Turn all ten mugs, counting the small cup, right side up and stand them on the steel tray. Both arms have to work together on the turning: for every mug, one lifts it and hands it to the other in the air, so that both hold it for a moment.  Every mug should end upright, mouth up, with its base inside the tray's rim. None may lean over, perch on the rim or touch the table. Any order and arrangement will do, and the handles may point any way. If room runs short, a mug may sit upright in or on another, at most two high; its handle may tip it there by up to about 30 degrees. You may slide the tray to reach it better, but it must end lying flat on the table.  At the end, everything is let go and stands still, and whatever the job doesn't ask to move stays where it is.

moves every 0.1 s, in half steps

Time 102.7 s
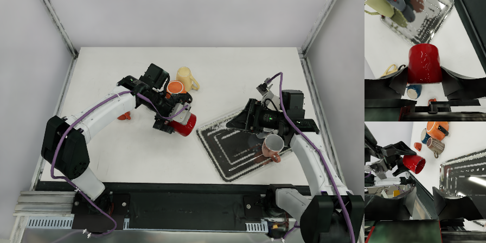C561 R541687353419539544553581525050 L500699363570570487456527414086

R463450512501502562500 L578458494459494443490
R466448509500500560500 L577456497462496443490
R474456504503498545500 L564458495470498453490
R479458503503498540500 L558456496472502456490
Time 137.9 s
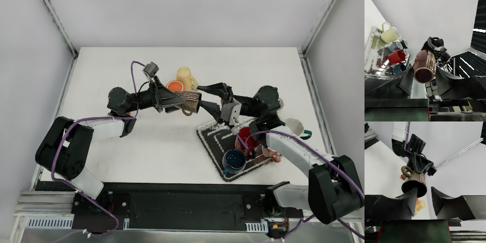C561 R512663365401490513515419557042 L505667364597483516490407464060

R471494517505502501500
R488480503508500502500
R497476499509498504460
R496476498509498504460
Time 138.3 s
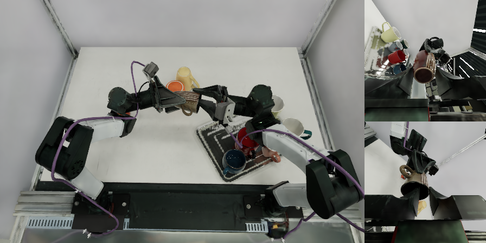C561 R510664367402491515516419557019 L505667364597484516490407464060

R496476498509498504472
R492484491507494500492 L501496502
R492484491507494500492 L501496502
R493484492507494500492 L501496502
R493484492507494500492 L499496503499500498532
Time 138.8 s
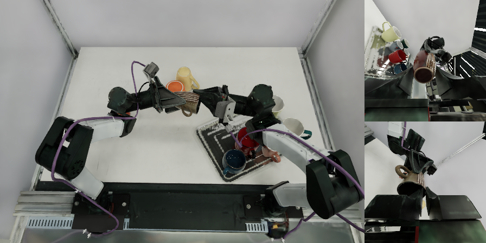C561 R511663367402490515517420557010 L505667364598484515491407464061

R493486492507494500492 L499496503499500498532
R495486491507494500492 L501498502497500499530
R499486498508498502495 L500506493
R501484502506500503494 L500514493
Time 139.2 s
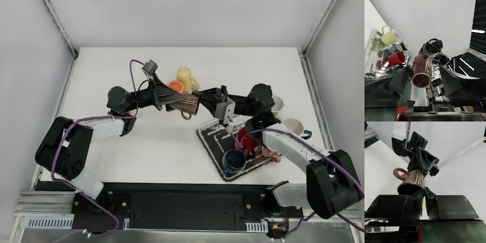C561 R510663366401491512514419556007 L504665365597482517489408464091

R502486503506502503494 L500514493
R502488503 L500516493498504504500
R504490502 L498516492498504504500
R505492501 L495516491498504504500
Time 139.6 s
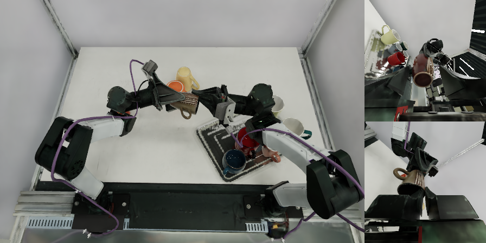C561 R510662366401490512515418555007 L504665365597482517489408463091

R507494500 L493516492498504504500
R509498499500500500494 L493514492
R522506501488508491494 L474512504503504517500
R537512504475516482494 L454508516507502528500
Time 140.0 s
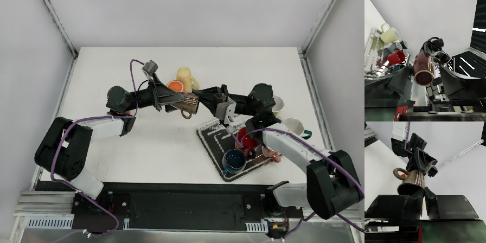C561 R510662366401491512514418556007 L503665365598484516491407463091

R534524491466520469494 L450506529514500540500
R527536479462522462494 L460504535519500544500
R520566474458520453494 L480536544519498552500
R518600475452520447494 L487576554512494556500
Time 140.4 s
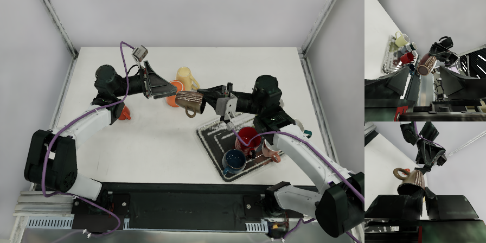C561 R514658364402502520511421560007 L497660370598496519506413451091

R524626481449518442494 L491604556509496559500
R530634485450518439494 L490614554512500560500
R535628489456516440494 L490620554514502559500
R535622489458512441494 L489620548517506560500
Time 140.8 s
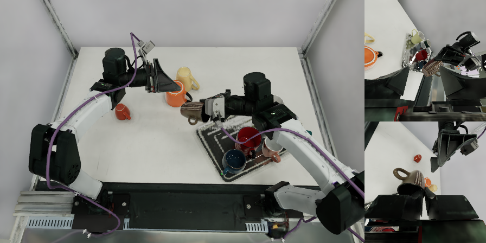C561 R516672364410534526497434575007 L497670380596520521529424442091

R539618487460510444494 L488614542518510559500
R539608484461508446494 L486604543518512559500
R540602481462506448494 L486596539518514559500
R539596479462506448494 L485592534517514557500
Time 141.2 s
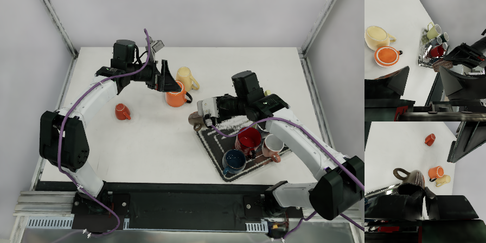C561 R521685365423559524487448584007 L496680389588541523545441433091

R539590475462506448494 L482588532517514557500
R539588472462506448494 L480584533516514558500
R542582469462508448494 L479578535516514558500
R544578465461510449494 L477574536513514557500
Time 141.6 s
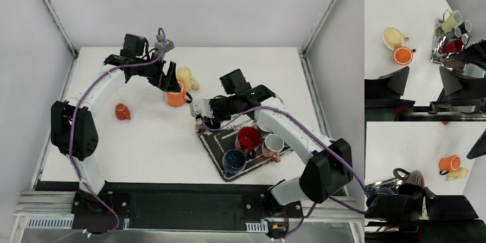C561 R524695365439577518480463591007 L494688397577559525554462425091

R548574463461510446494 L474574534513514557500
R549570462461510446494 L473574532511514558500
R552564462460510447494 L473574530510514557500
R553556460462510451494 L476570526508514553500
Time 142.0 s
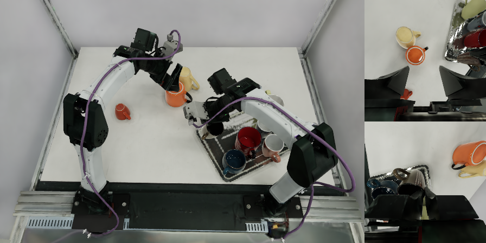C561 R528703365459591509476479595007 L492695404562573529558483420091

R550544459466508457494 L478562518503512545500
R545534458471508466494 L482556513501510534500
R538524459473506474494 L486550508499508526500
R533520462476506479494 L490546503499506519500
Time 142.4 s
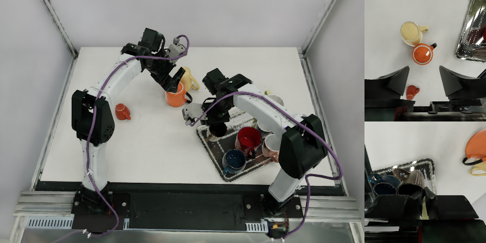C561 R531707365470595504476488596007 L489700408551581530557495418091

R529518462478504483494 L496540505499506514500
R527520463479504484494 L500538504497506511500
R527520463479504484494 L501540506497506511500
R525518464478504485494 L505542509496506509500
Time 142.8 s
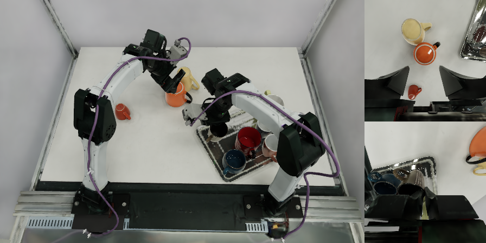C561 R532708365474596503476491597007 L489703409547583531557498418091

R524516465478504485494 L506534506498506508500
R523514464479504487494 L506524503499506505500
R523512464481504488494 L507518500499506503500
R523512461482504490494 L506516499498506501500
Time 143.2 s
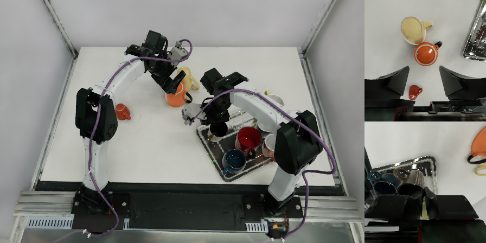C561 R532708365475597502476492597007 L488704409546584531557499418091

R523510461482504490494 L506516499
R521510465483504491494 L506516499
R518510468484502493494 L508516498
R514508476488502495494 L508514498
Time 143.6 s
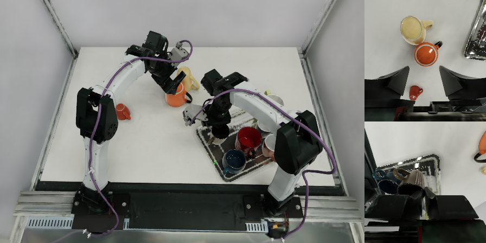C561 R534709362478597498477497597007 L489706410545584530556500417091

R509508483491500496494 L506510499
R504508491 L503502498
R501508495
R499504498 L502496499
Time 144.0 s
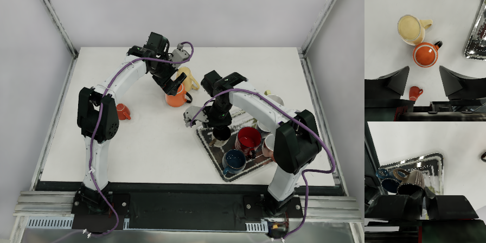C561 R535709361480598495477501597007 L489707409545584529555499416091

L502496499
hold
hold
hold
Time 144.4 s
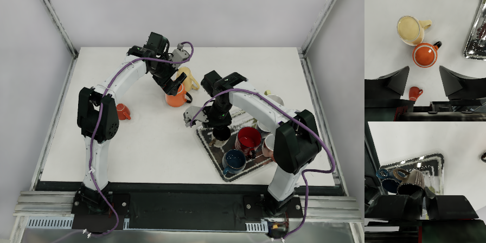C561 R535709361479598494477501597007 L489707409546584529554499416091

hold
hold
R502508499502514503494 L513514502500506500500
R505516497501526506494 L524532502501514497500
R504522495501530506494 L529552506500514500500
